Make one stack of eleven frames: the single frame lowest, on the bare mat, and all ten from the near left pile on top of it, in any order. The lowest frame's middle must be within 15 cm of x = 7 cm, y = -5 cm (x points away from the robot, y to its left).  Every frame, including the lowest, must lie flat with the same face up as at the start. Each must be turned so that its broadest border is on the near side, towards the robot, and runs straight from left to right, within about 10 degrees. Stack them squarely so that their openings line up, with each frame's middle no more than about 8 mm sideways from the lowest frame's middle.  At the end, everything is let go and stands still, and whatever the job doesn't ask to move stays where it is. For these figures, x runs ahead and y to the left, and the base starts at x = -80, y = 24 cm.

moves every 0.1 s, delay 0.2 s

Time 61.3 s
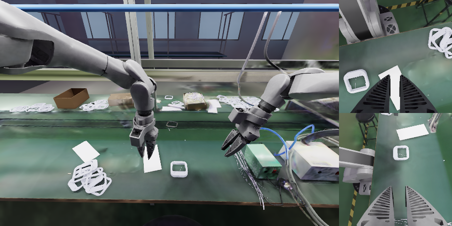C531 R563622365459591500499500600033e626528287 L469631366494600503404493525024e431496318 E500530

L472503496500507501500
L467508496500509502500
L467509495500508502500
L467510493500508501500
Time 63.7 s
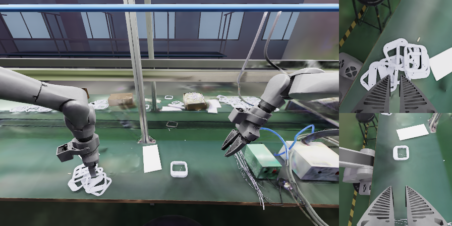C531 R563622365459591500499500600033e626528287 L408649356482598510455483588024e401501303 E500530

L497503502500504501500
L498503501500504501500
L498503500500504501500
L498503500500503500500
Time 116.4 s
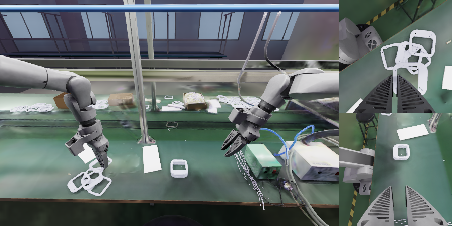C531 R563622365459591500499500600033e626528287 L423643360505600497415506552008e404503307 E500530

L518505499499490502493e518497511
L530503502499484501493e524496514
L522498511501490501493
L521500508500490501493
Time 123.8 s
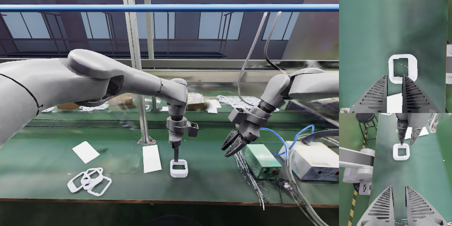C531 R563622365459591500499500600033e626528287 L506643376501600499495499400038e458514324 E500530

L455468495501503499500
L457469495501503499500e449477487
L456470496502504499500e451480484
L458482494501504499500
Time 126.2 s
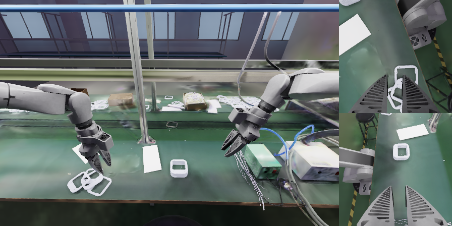C531 R563622365459591500499500600033e626528287 L423640355507600500463502407038e389506290 E500530

L467507495501503500500e495500490
L465508494501504500500e496499491
L468503501503504500500
L467506497502504499500
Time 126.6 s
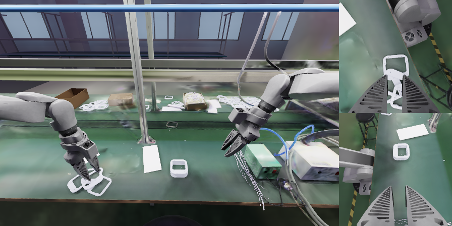C531 R563622365459591500499500600033e626528287 L410645350508600499458502409038e385509285 E500530

L465509494501504499500
L467509494501503499500
L472510493501505499500
L477510493501507499500e502501505
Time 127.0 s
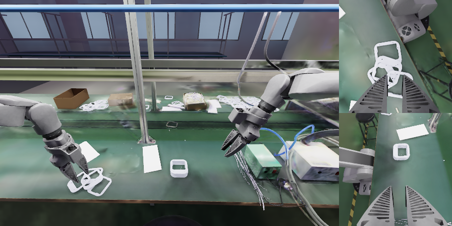C531 R563622365459591500499500600033e626528287 L397647349509600500453505412038e383511282 E500530

L481509493500507499500e504500508
L485502501501506500500
L488506498500505500500
L491508497500505500500
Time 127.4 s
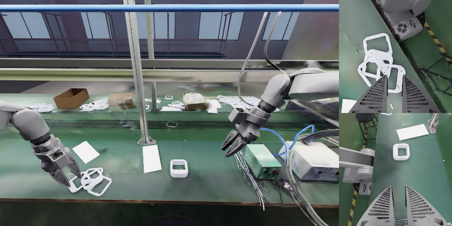C531 R563622365459591500499500600033e626528287 L389650346511599501446507416038e384512283 E500530

L492507497500504501500
L494506497500503500500
L495505499501503500500
L494505498
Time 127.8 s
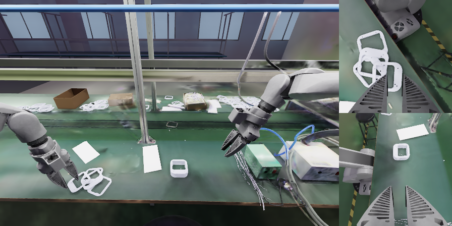C531 R563622365459591500499500600033e626528287 L387652346512599500442507419038e384513285 E500530

L494505498500503500500
L494505498
L495503498
L497502499
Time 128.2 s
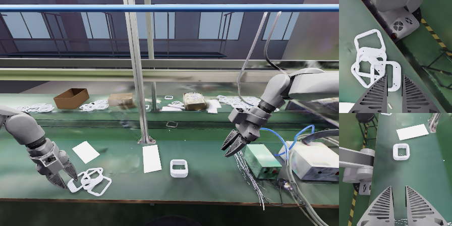C531 R563622365459591500499500600033e626528287 L385654345513599501439508421038e385514286 E500530

L498501500
L498501500
L498500500
L498500500
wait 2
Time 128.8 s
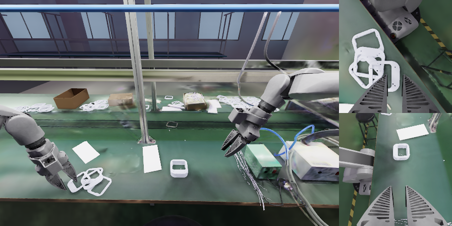C531 R563622365459591500499500600033e626528287 L385655345512599500439508422038e385514287 E500530

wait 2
L500502500
L500505499
L500506499
L500506499
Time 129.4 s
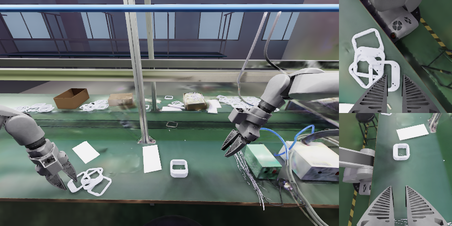C531 R563622365459591500499500600033e626528287 L385655345512599501438508422038e385514287 E500530

L499506500
L499505500
L499504500
L499504500
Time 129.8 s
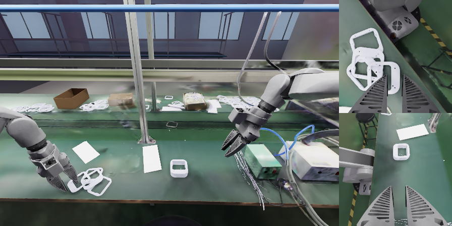C531 R563622365459591500499500600033e626528287 L385657345513599500438508422038e386515288 E500530

L499503500
L498502500
L498501501501500500463
L499501500501500500463
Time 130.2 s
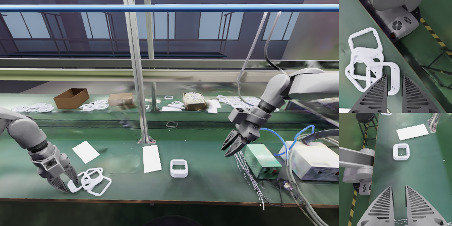C531 R563622365459591500499500600033e626528287 L385658345513599500438508422038e386515288 E500530

L500501499500500500481
L500500500500500500481
L500500500500500500481
L500496500
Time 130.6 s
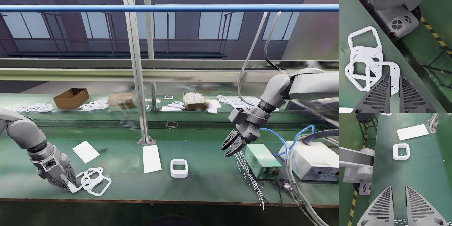C531 R563622365459591500499500600033e626528287 L385658345512599501438509422020e385515288 E500530

L500492499
L501487500
L502483501500500501490
L502479502500500505490
L502477504501500510490
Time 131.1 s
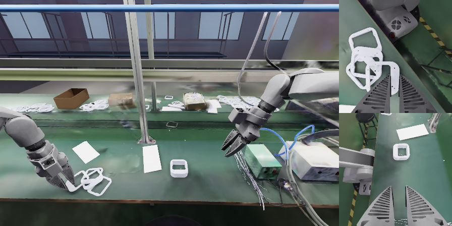C531 R563622365459591500499500600033e626528287 L384655344511599500438507422020e385514286 E500530

L502484506501500507490
L503492508
L500498502
hold
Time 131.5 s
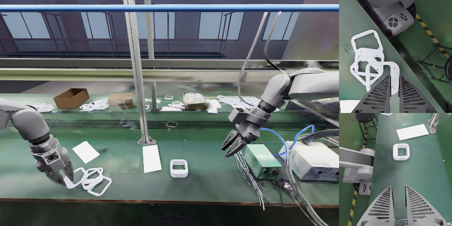C531 R563622365459591500499500600033e626528287 L385649344502600500437501422020e383511281 E500530

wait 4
L515491502500498500490
L529483504500496500490
L536485507501496499490
L536491507501496500490
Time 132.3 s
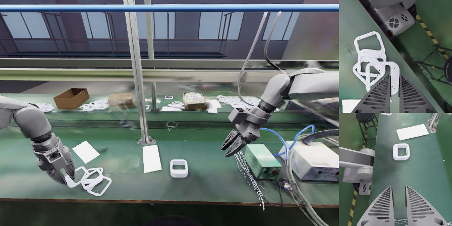C531 R563622365459591500499500600033e626528287 L388646345502600499439500421020e383510280 E500530

L535494505500496500490
L535496505500496500490
L535501504500496501490
L535503503499496501490
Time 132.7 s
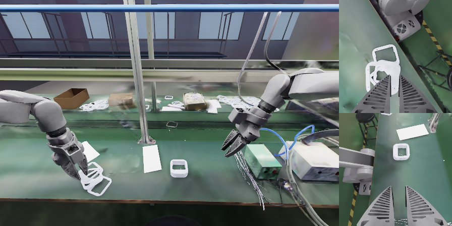C531 R563622365459591500499500600033e626528287 L403642348503600500444502417020e384507281 E500530

L535503503499496500490
L535504502499497501490
L535504502500497501490
L535505502500497501490
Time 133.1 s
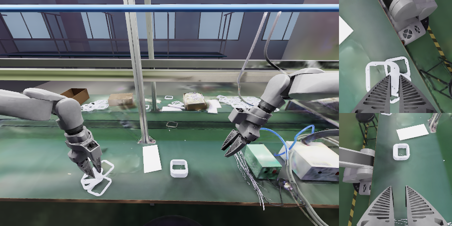C531 R563622365459591500499500600033e626528287 L417642350503600500450501413020e388505288 E500530

L536505502499496500490
L535505501499496501490
L534505501499497501490
L535505501499497501490
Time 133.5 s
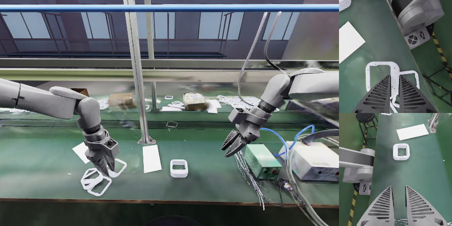C531 R563622365459591500499500600033e626528287 L432643352502600500456501410020e394503296 E500530

L535505501499497501490
L535505501499497501490
L535505502500496501490
L534506502500496501490
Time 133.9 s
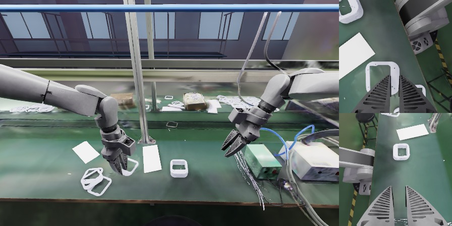C531 R563622365459591500499500600033e626528287 L446643354502600500461501408020e402502304 E500530

L535506501499497500490
L535505502499497500490e522511518
L534505503500496501490
L533507501499496501490
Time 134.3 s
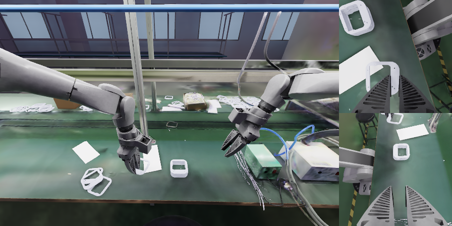C531 R563622365459591500499500600033e626528287 L461643356502600500467501406020e411504312 E500530

L535506502499496501490
L535505503500496501490
L535505502500496501490
L536505502499496500490
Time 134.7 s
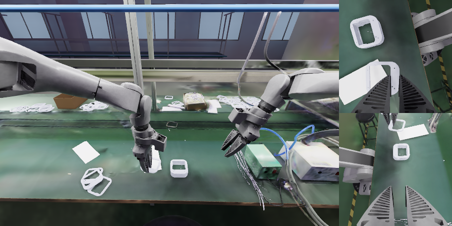C531 R563622365459591500499500600033e626528287 L475644358501600500473500404020e421507318 E500530

L536506503499497500490e527516511
L536506503500496501490e528517510
L535506502500496501490
L535506501499496501490
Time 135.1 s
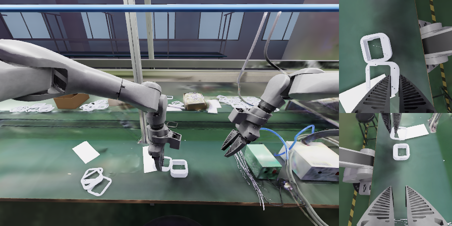C531 R563622365459591500499500600033e626528287 L490644360501600499479500402020e432511323 E500530

L522504500
L518505499500497500490
L519506501500494500490
L519507501500494500490
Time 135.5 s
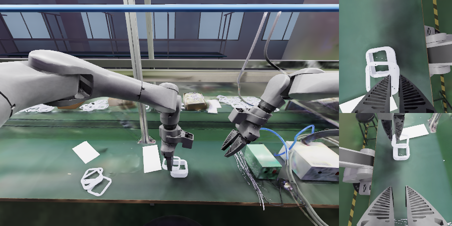C531 R563622365459591500499500600033e626528287 L501645361501600499484499401020e442515325 E500530

L516507500499495500490
L511508499499496500490
L509509499500497500490
L507508499500497500490e512502500
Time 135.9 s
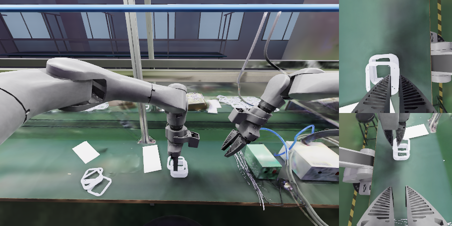C531 R563622365459591500499500600033e626528287 L507647362501600499492499400020e448518326 E500530

L506507499e512500499
L506503504501499500490
L506503503
L505505501500498500490
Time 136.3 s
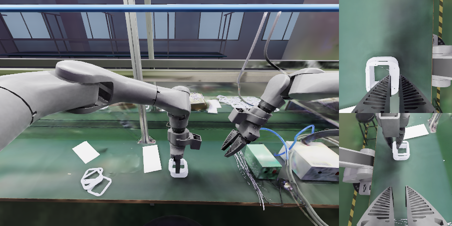C531 R563622365459591500499500600033e626528287 L509650361500600498496498400020e452520326 E500530

L505506499
L504505499
L503503499e506497499
L502501500e505496499
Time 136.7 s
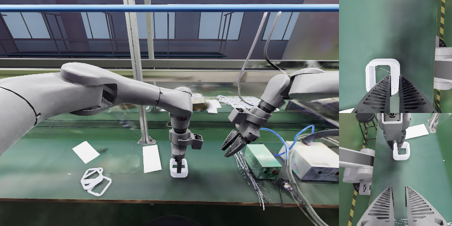C531 R563622365459591500499500600033e626528287 L510651362500600499498499400020e454521326 E500530

L503498504
L502499502
L502500501
L502500501
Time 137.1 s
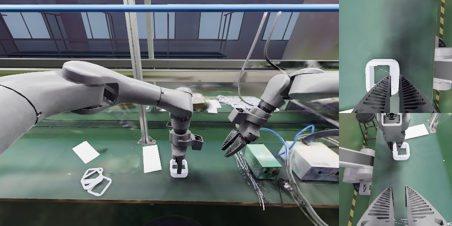C531 R563622365459591500499500600033e626528287 L511651362500600498499498400020e455520326 E500530

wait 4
L500500500500500500514
L500500500500500500514
L500500500500500500513
hold
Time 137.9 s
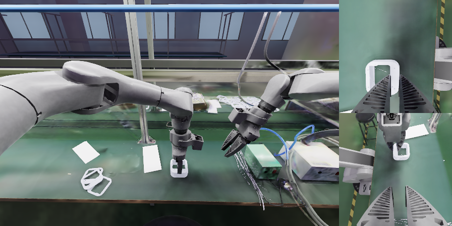C531 R563622365459591500499500600033e626528287 L511651362500600499498499400026e455520326 E500530

hold
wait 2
L498491500500500500491
L496481500500500500491
L485474500500502500500
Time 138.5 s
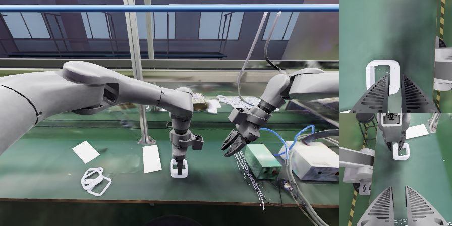C531 R563622365459591500499500600033e626528287 L511651362500600499498499400030e454519326 E500530

L475472500500503500500
L464471501500504500500
L457470502500505500500
L459472504501505499500
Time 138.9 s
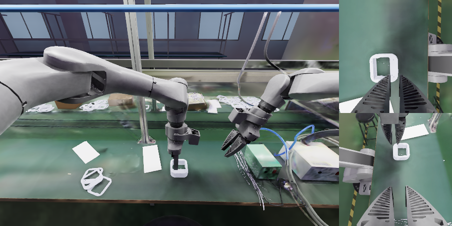C531 R563622365459591500499500600033e626528287 L505642361500600498494498400023e447512325 E500530

L465476505501504499500
L470481503501503500500e475480489
L469488503501505500500
L465494502501506499500
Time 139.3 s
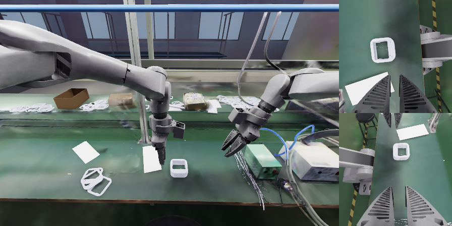C531 R563622365459591500499500600033e626528287 L490633361501600498488498401023e434502321 E500530

L471497501500505499500
L472502501500505499500
L468507501500506499500
L468507499500505499500
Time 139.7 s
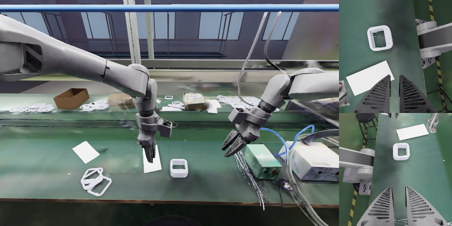C531 R563622365459591500499500600033e626528287 L477631361501600499480499402023e424499317 E500530

L468507500500505499500
L466508500500506499500
L468507500500506499500
L468507500500506499500e475509488
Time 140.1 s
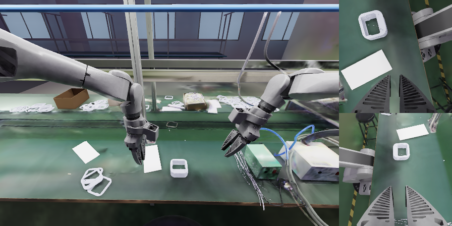C531 R563622365459591500499500600033e626528287 L464635361502600498472499404023e415499313 E500530

L466508500501506500500e475510487
L466511497500504499500
L467511496499505499500
L465509500500506500500
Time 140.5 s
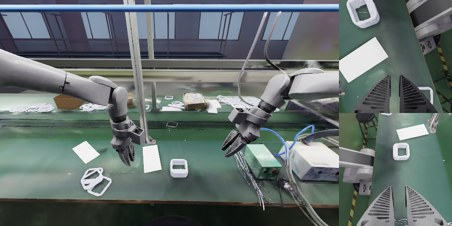C531 R563622365459591500499500600033e626528287 L450639362502600499464500407023e406502308 E500530

L467508501500505500500
L467508500500505499500
L464509500500506499500
L465508500500505500500
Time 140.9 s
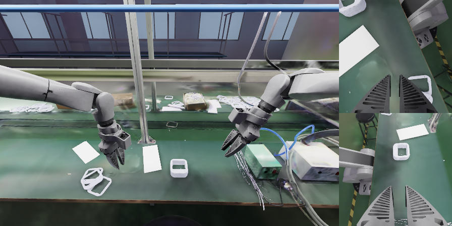C531 R563622365459591500499500600033e626528287 L437643361503600499456500410023e400505304 E500530

L466509500500505500500
L469510499500505500500
L473510498500504500500
L478508498500504499500
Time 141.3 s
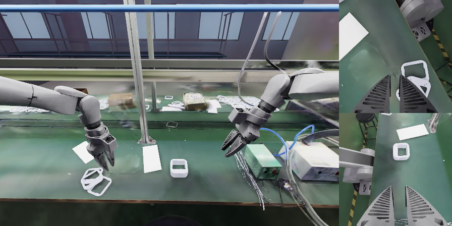C531 R563622365459591500499500600033e626528287 L424646362504600499449501414023e396507301 E500530

L482508498500510499500
L486509498500514499500
L491507497500511499500
L493507497500506500500
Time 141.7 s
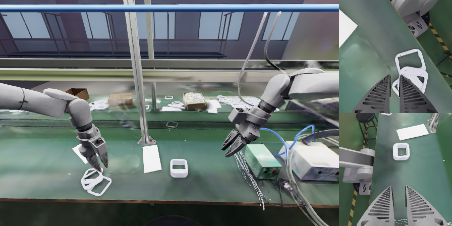C531 R563622365459591500499500600033e626528287 L416649362505600499439502421023e394510299 E500530

L494507498500504500500
L494507497500504500500
L494506498500504501500
L494506498499503501500
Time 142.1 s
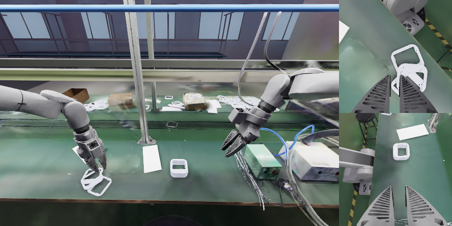C531 R563622365459591500499500600033e626528287 L414651362506600500432504427023e395511300 E500530

L495506498499503500500
L495506498500503500500
L496505498
L498503498
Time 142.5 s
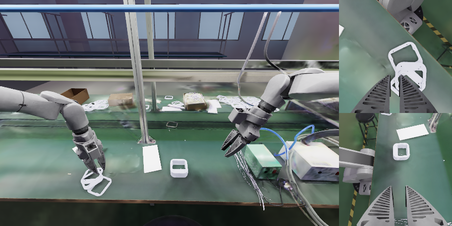C531 R563622365459591500499500600033e626528287 L412652361506600499429503430023e395512301 E500530

L498502498
L497502498
L497502498
L498502498
L498502499
hold
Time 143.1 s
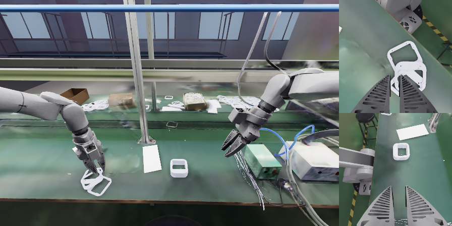C531 R563622365459591500499500600033e626528287 L412653361506600499428504430023e395512301 E500530

hold
hold
hold
L501502500
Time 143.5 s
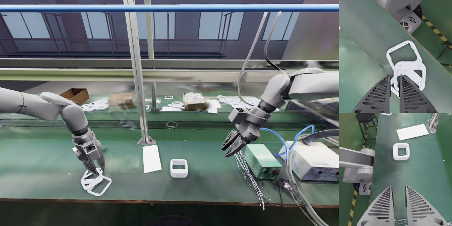C531 R563622365459591500499500600033e626528287 L412653361505600499428503430023e395513301 E500530

L501505499499500501500
L500506500
L500505501
L501504501
L502504501
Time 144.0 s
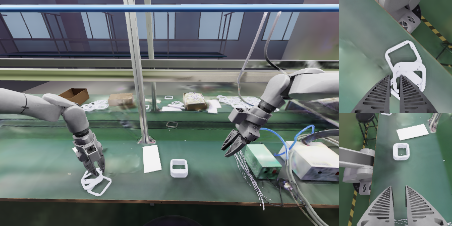C531 R563622365459591500499500600033e626528287 L411655361505600498428502431023e396513302 E500530

L501503502
L500502502
L501501502
L501501502
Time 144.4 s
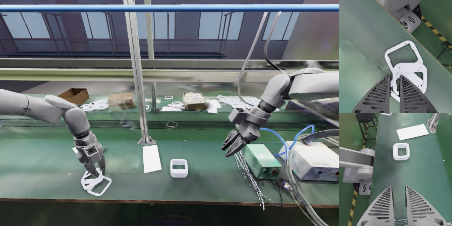C531 R563622365459591500499500600033e626528287 L412657360505600498428502431023e396514303 E500530

L501501502501500500478
L500500502501500500477
L502500502501500500494
L502499501500500500495
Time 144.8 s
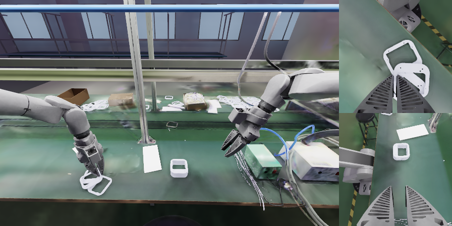C531 R563622365459591500499500600033e626528287 L411657360504600498428502431007e396514303 E500530

L502499501500500499495
L501495501
L501492501
L501479501501499503495
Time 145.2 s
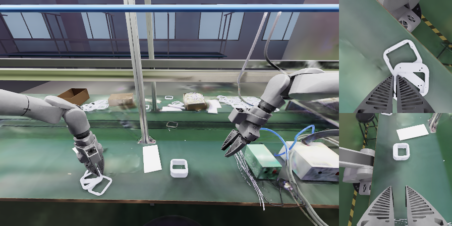C531 R563622365459591500499500600033e626528287 L411657361504600498428502431007e396514303 E500530

L502468500502499506495
L502476504503500503495
L500489505
L499497502
